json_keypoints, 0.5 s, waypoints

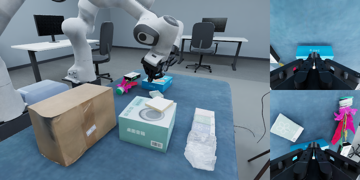R 482 234 85, -33 30 -89, -92 8 38, 1. L 499 479 83, -5 -54 -84, 100 -10 0, 1. Camera 751 -520 373, -40 82 -41, 90 44 1
{"right": {"points": [521.8, 197.7, 191.5, 491.4, 233.4, 80.6, 471.8, 235.2, 88.5]}, "left": {"points": [504.5, 544.4, 183.5, 509.4, 478.1, 83.1, 488.0, 480.1, 83.0]}}

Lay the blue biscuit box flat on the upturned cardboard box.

{"right": {"points": [520.6, 198.9, 157.7, 490.2, 235.1, 47.0, 471.7, 237.0, 54.5]}, "left": {"points": [504.3, 533.3, 149.6, 508.4, 467.0, 49.2, 488.5, 468.9, 49.1]}}
